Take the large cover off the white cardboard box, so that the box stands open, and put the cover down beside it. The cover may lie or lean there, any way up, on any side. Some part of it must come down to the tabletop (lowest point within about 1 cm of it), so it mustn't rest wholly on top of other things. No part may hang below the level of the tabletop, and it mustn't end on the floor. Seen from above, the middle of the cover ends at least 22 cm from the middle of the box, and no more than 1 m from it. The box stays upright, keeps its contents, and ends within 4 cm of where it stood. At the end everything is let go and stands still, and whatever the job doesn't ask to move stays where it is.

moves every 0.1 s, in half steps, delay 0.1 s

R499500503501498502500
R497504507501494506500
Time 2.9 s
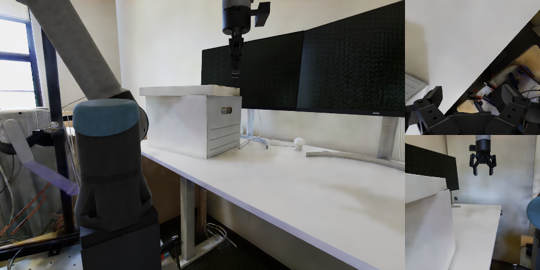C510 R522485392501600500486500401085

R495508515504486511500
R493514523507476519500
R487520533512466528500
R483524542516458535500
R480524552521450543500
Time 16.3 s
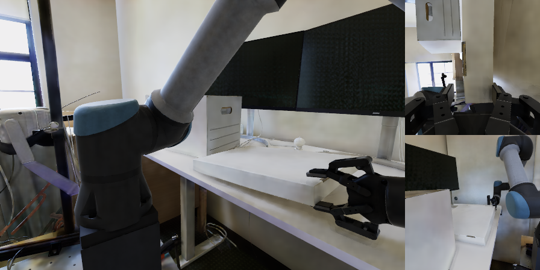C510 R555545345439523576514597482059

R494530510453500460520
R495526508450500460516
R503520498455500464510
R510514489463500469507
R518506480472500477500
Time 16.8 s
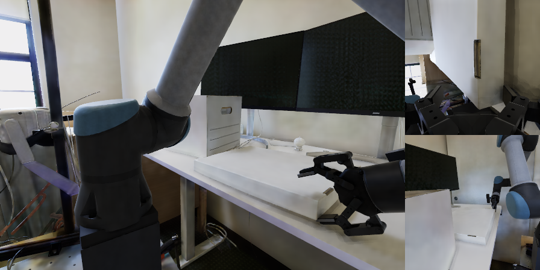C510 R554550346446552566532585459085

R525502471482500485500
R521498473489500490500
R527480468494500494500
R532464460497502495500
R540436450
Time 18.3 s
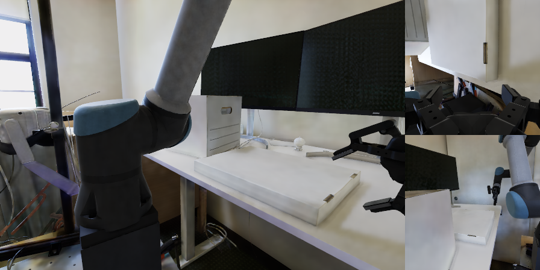C510 R564536334451561562538579453085

hold
R499504503
R498506504
R498506504
R498504504
R499504503
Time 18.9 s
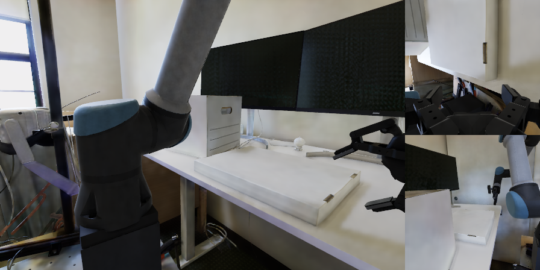C510 R564536334451561562538579452085

R499502503
hold
hold
hold
hold
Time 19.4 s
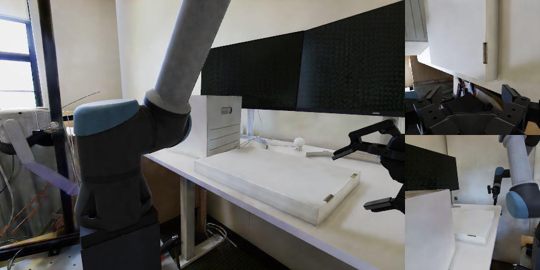C510 R564536334451561562538579452085

hold
hold
hold
hold
hold
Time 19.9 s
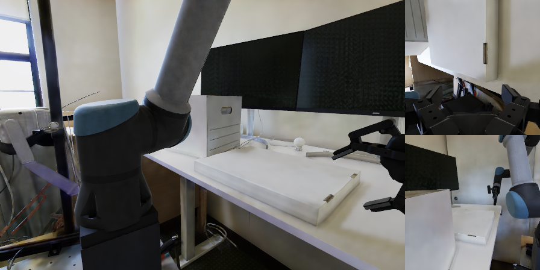C510 R564536334451561562538579452085

hold
hold
hold
hold
hold
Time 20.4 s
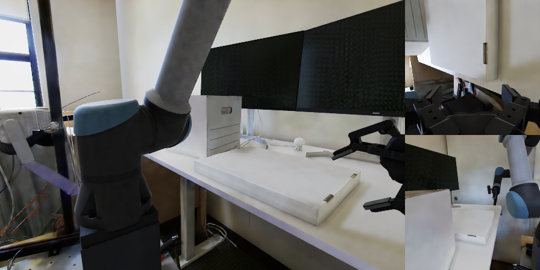C510 R564536334451561562538579452085

done
